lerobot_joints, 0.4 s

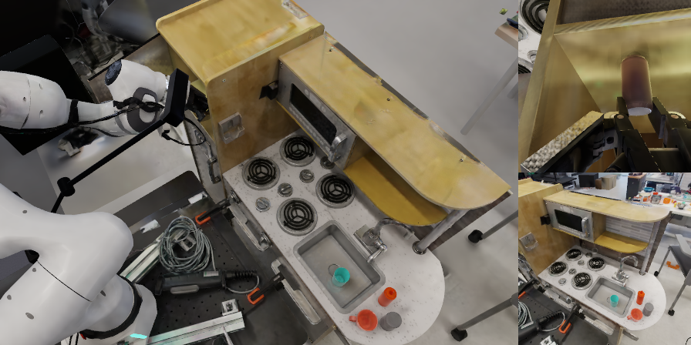R joints -67 -62 123 -126 34 172 52, 475 406 240, 66 -11 -74, 15 99 -2, 27. Camera 181 -303 1152, 27 42 -86, 84 -54 0
{"j1.pos": -67.3, "j2.pos": -61.5, "j3.pos": 122.8, "j4.pos": -126.4, "j5.pos": 34.0, "j6.pos": 171.8, "j7.pos": 51.7, "grip.pos": 30}

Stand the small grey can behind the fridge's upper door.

{"j1.pos": -67.5, "j2.pos": -60.8, "j3.pos": 123.2, "j4.pos": -126.8, "j5.pos": 34.2, "j6.pos": 174.0, "j7.pos": 51.2, "grip.pos": 59}
